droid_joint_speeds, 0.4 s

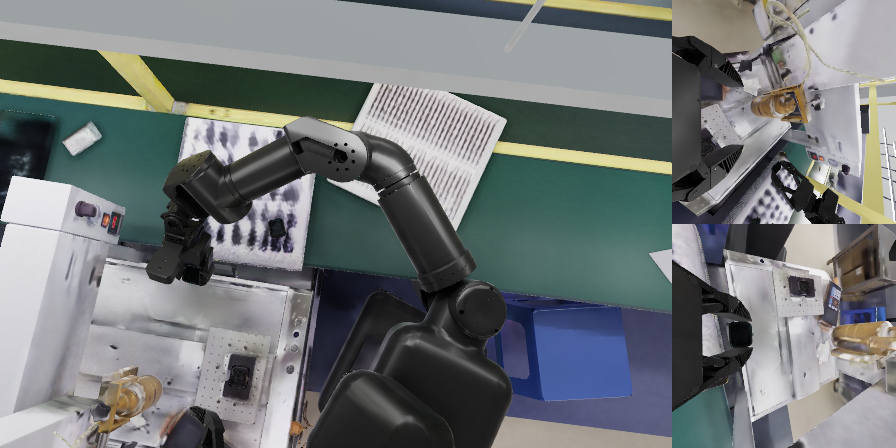R joints 75 -147 -61 -85 -57 14 51, 501 -38 100, -10 54 -84, 98 19 0, 46. L joints 4 48 21 -154 127 62 79, 358 211 208, 79 -17 -60, -19 -98 2, 94. Camera 193 -147 1158, 7 -14 -99, -89 -45 0

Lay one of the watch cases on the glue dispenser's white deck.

[0.10, -0.20, -0.07, 0.02, -0.03, 0.07, -0.13, 0.70, 0.00, 0.00, 0.00, 0.00, 0.00, 0.00, 0.00, 0.00]
